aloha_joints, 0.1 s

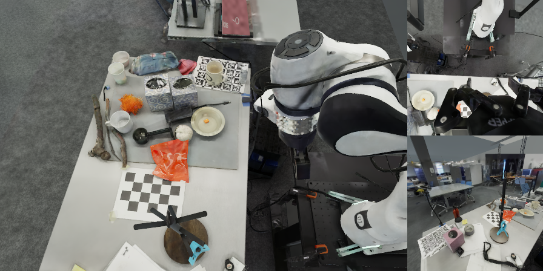R joints -2 -22 -13 -123 1 84 -15, 345 -88 478, -28 17 -95, -2 98 18, 87. Camera 571 160 1085, 1 -46 -89, -100 -4 1
[-0.041, -0.377, -0.225, -2.151, 0.018, 1.463, -0.254, 1.00]

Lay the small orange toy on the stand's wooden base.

[-0.039, -0.343, -0.237, -2.146, 0.054, 1.498, -0.261, 1.00]
